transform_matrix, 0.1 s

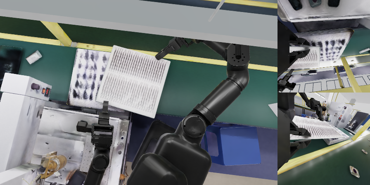R 263 -528 88, 46 72 -52, 11 -63 -77, 12. L 402 -154 85, 39 -68 -63, 13 -63 76, 14. Camera 193 -147 1158, 7 -14 -99, -89 -45 0
right matrix: 0.881 0.114 0.459 0.263 -0.293 -0.630 0.719 -0.528 0.371 -0.768 -0.522 0.088; gripper: 0.012
left matrix: 0.913 0.125 0.389 0.402 0.375 -0.635 -0.676 -0.154 0.162 0.763 -0.626 0.085; gripper: 0.014

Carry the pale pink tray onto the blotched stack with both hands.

right matrix: 0.883 0.133 0.450 0.278 -0.276 -0.630 0.726 -0.525 0.380 -0.765 -0.519 0.088; gripper: 0.000
left matrix: 0.906 0.129 0.404 0.411 0.389 -0.631 -0.671 -0.149 0.168 0.765 -0.621 0.086; gripper: 0.000
